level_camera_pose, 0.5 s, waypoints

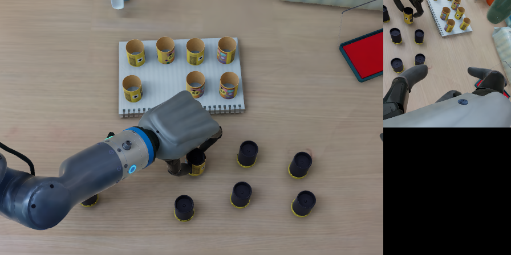R 272 678 320, -61 67 42, 32 -28 91, 56, tips 16 43 141, 13 133 146, 1 82 87, -17 76 79, -36 79 73. L 13 839 319, 30 92 -24, 64 -1 77, 31, tips 12 54 145, 14 120 143, 21 79 98, 37 78 84, 54 84 80. Camera 879, 1 91 41, 100 -1 0
R568670330439567542532472591056t500500500i500500500m500500500r500500500l500500500 L503710330530592476564499577031t500500500i500500500m500500500r500500500l500500500

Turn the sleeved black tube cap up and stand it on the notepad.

R533671334414544528525488596055 L502692331574561472544487589025i500501500
